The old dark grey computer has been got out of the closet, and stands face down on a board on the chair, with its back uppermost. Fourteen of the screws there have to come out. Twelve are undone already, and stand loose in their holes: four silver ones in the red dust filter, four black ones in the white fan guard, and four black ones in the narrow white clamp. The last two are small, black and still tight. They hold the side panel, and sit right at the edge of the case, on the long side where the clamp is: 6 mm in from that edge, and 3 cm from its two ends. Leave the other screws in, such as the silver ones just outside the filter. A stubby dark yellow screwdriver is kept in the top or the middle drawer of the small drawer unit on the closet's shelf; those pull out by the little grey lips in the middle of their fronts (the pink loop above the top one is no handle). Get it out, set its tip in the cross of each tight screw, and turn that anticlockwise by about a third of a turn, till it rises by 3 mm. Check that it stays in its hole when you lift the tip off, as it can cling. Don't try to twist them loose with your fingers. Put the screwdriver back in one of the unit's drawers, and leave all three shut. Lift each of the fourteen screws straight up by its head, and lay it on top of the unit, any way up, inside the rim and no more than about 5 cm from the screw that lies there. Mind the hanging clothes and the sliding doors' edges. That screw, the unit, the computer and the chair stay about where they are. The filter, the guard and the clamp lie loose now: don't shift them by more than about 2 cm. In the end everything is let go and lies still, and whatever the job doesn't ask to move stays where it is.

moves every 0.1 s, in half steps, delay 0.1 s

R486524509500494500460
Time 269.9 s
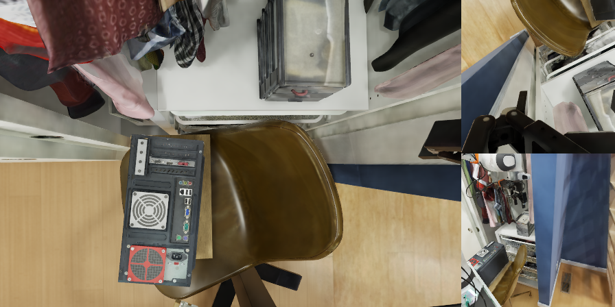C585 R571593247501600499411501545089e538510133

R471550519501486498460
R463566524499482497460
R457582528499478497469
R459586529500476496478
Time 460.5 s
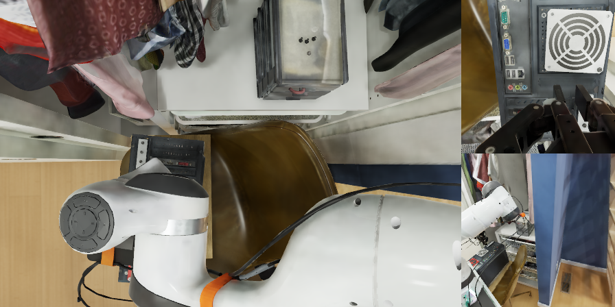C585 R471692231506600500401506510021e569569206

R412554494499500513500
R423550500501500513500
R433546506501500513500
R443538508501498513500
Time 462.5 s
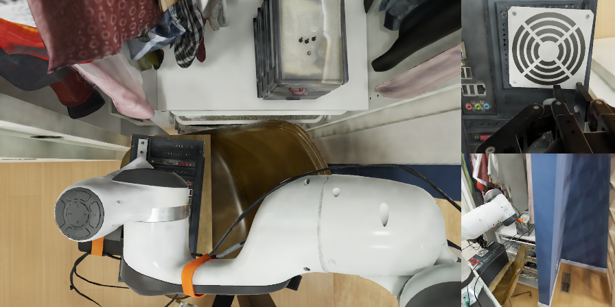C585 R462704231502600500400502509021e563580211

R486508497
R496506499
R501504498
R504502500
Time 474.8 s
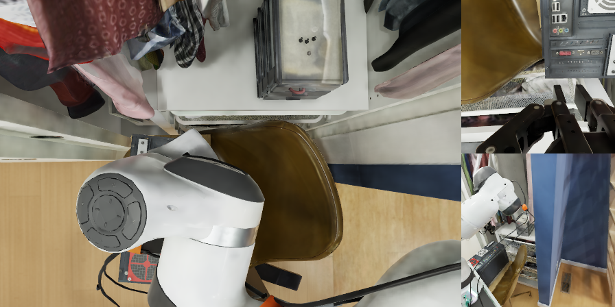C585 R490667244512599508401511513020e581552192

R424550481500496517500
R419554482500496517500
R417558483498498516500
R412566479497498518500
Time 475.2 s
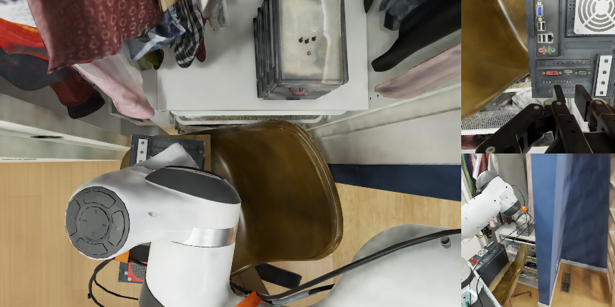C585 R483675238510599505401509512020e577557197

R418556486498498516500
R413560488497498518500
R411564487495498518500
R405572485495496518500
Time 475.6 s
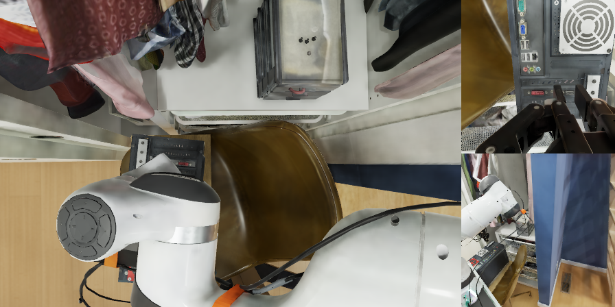C585 R476683233508600502401508511020e573563202

R414562489496496516500
R412562490498498516500
R415558493499498515500
R418558496501500515500
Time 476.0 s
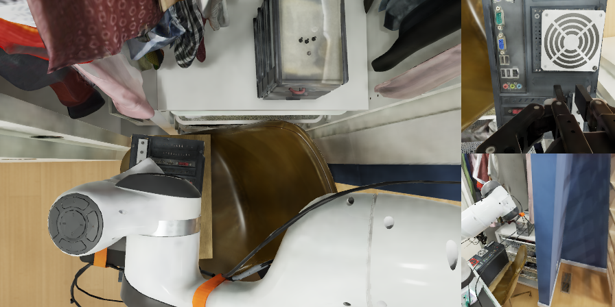C585 R469690230506600500401506510020e568569206

R422554496501500513500
R429548496501500513500
R442544499499498513500
R452540503499498513500
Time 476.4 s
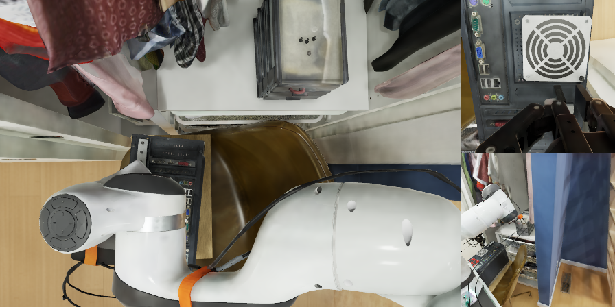C585 R464696229506600499401506510020e564574209

R459538506501498513500
R463536507501498513500
R463536503502498511500
R461534500502498511500
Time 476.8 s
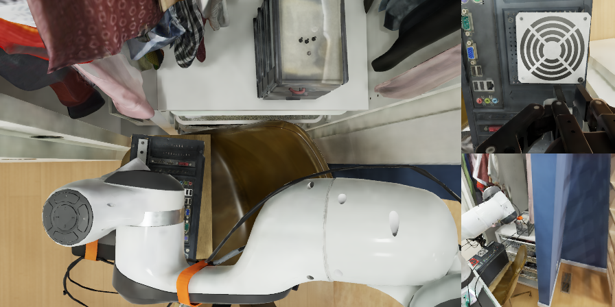C585 R464699231505600499401505511020e563576210

R460534498502496511500
R459528495502496511500
R459522495500498511500
R461518496500498511500
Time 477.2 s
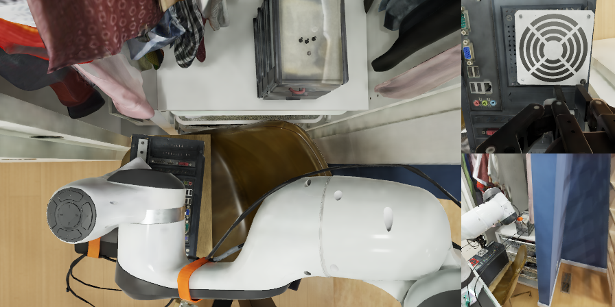C585 R464701231505600499401505510020e563578210

R461516496502498511500
R463516496502498511500
R462516494500498511500
R468516494501498509500
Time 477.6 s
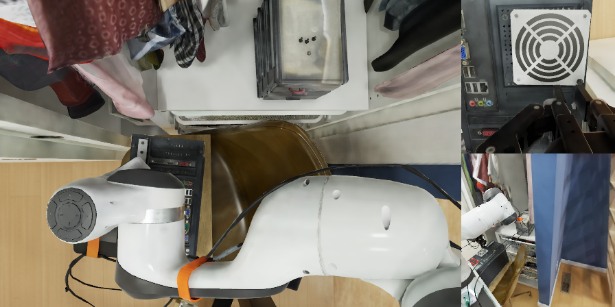C585 R462702231503600500401503510020e562579211

R478512496500500506500
R487508499
R497502501
R501498503
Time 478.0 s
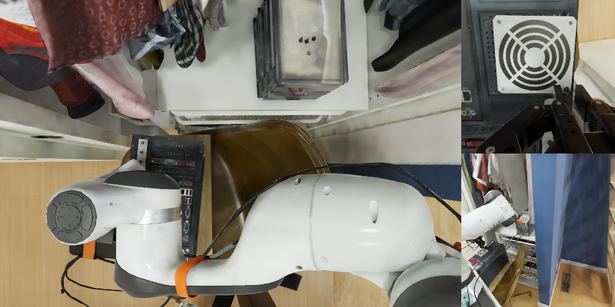C585 R458704230500600499400500509020e562581211

R503496503
R504496501
R504496500
R504496500
R504496500
R504496500
R504496500
R504496500
R504496500
R504496500
R504496500
R504496500
R503496497
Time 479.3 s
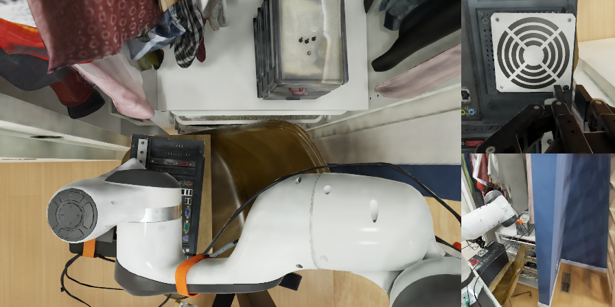C585 R459704231500600500400500510020e562581211

R501496496
R501498496
hold
hold
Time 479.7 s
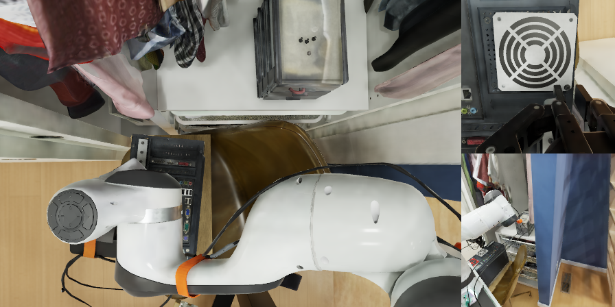C585 R459704231500600500400500509020e562581211

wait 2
R498502499
R497504501
R497506501
R497508501
R497510501
R497510501
R497512501
R497514501
R497516501
R497516501
R497516501
R496516500
R496516500
R496514500
R493512502
R490508503
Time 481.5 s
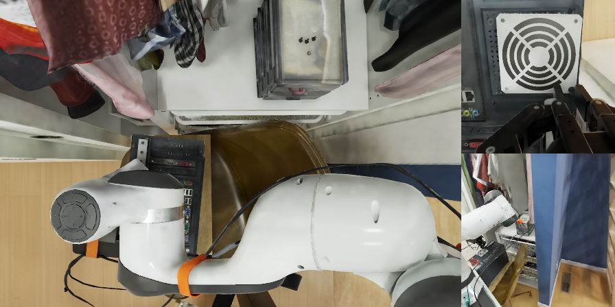C585 R460705230501600500400501510020e562581211

R490506503
R492504503
R497502503
hold
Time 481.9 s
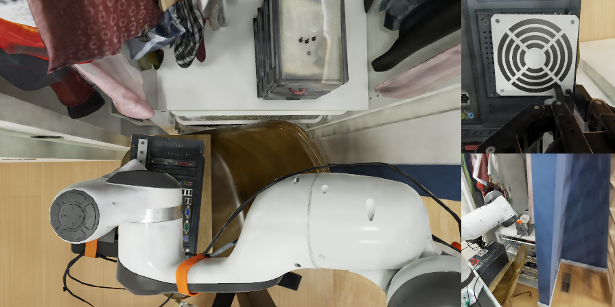C585 R458706230500600500400500510020e561582211

hold
hold
hold
hold
R503500499500498500480
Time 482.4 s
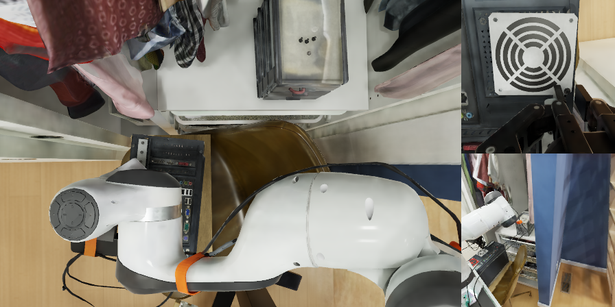C585 R458706231500600500400500510020e561583211

R503500499500498500480
R503500499500498500484
R503500499500498500493
hold
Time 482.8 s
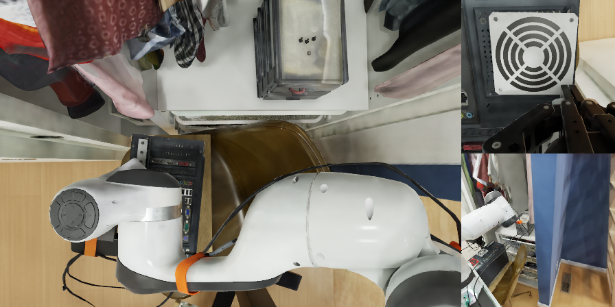C585 R458706231500600500400500510005e561583211

hold
hold
hold
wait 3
R505496498
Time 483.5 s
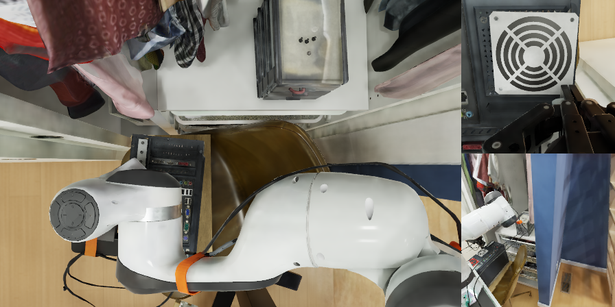C585 R459706231500600500400500509005e561583211

R508494497
R510492495
R515490495
R517488496
R517486496
R514484497
R510480497
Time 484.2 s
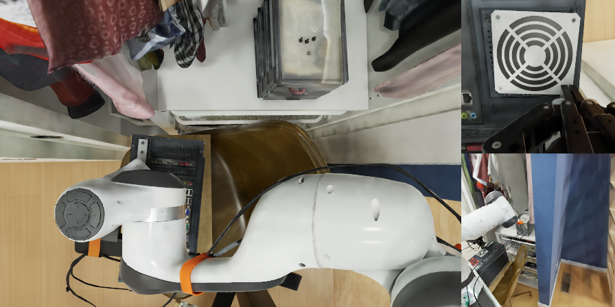C585 R460706230500600499400500509005e563583211

R507476498
R504472500
R504460501
R504450501
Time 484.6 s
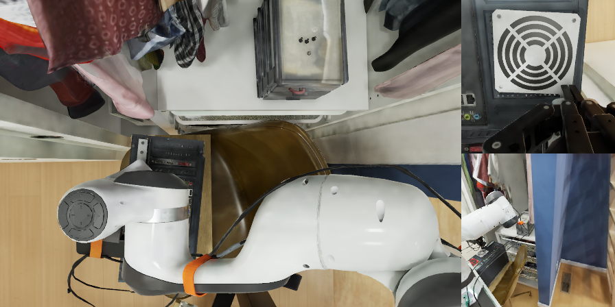C585 R460705230499600499400499509005e564582210

R532424510504502495496
R562402517505502493496
R590382528508504490496
R609372535509504486496
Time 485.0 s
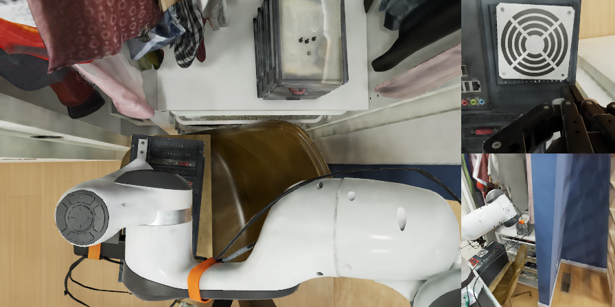C585 R463695233497600502401497510005e569577207

R616370543512504485496
R616372544513504483496
R612376549513504482496
R607380552513504482496
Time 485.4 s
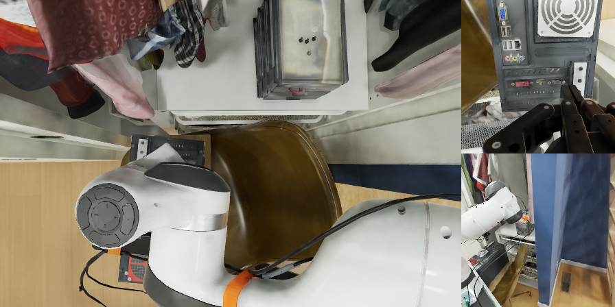C585 R478679242500600508401499512005e580565199

R604384559513504483496
R602386563513504483496
R605390568511506483496
R603392572511506483496
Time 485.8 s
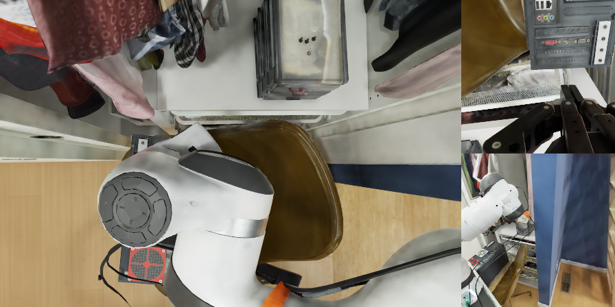C585 R492664253505599516401502514005e586556189

R602396576510506485496
R601396584512506485496
R591408582509506486496
R582418577509506488496
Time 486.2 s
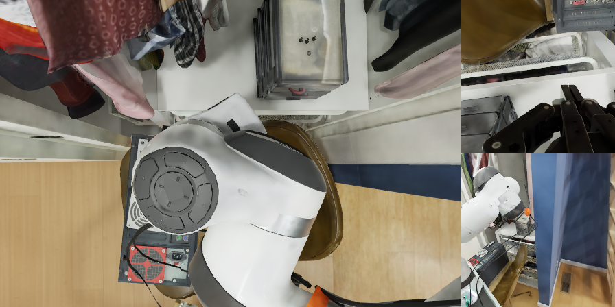C585 R506652264509597522401506515005e590550182

R574426569507506488496
R552442548504506491496
R554446549504506491496
R558446555504506489496
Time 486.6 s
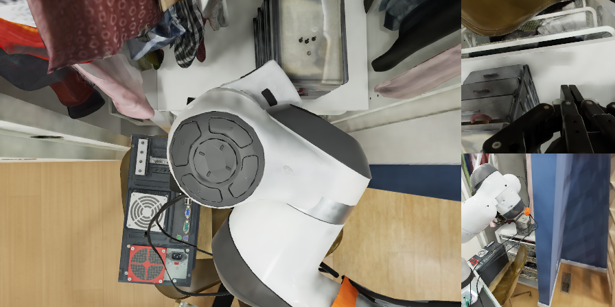C585 R514646273512596526402507517005e592549179

R570442563506506490496
R557450552504506491496
R562454556506506490496
R567460560506506490496
